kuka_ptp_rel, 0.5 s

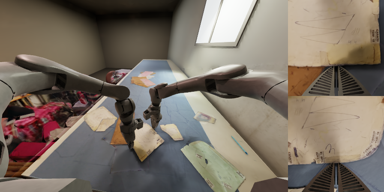R joints 22 -20 -118 -82 18 -25 61, 389 -59 18, 2 -1 -100, 85 53 1, 6. L joints -28 37 121 -111 -124 59 32, 227 115 16, -1 0 -100, -82 -57 1, 5. Base. Camera -120 25 611, 87 0 -50, 0 -100 0

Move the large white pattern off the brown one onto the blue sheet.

R: PTP_REL {A1 2.18, A2 -0.57, A3 0.45, A4 -1.95, A5 0.92, A6 -0.86, A7 1.37}
R: GRIP(5.5)
L: PTP_REL {A1 -2.60, A2 0.21, A3 -0.50, A4 -0.77, A5 -2.96, A6 1.34, A7 0.68}
L: GRIP(5.0)
